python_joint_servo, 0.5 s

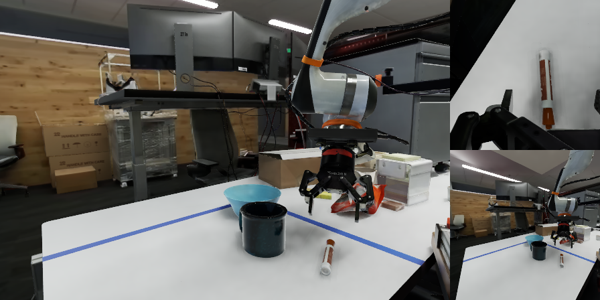R joints -45 19 -1 -144 30 127 12, 269 -166 79, -6 62 -78, 100 9 0, 89. Camera 177 389 302, 54 -83 -13, -84 -55 -2
arm.servo_j([-0.777, 0.334, -0.025, -2.507, 0.529, 2.219, 0.217])
arm.gripper.move(0.089)

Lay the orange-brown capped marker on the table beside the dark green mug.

arm.servo_j([-0.774, 0.302, -0.026, -2.550, 0.522, 2.262, 0.223])
